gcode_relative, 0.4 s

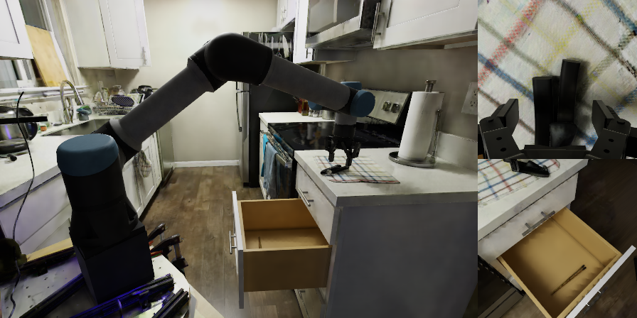R 781 -277 40, -1 0 -100, -22 -98 0, 64. Camera -123 -589 373, 68 65 -34, 69 -72 -1

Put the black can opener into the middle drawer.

G91 G1 X-0.2 Y0.1 Z-11.6 A0.0 B0.0 C0.0 S63.8
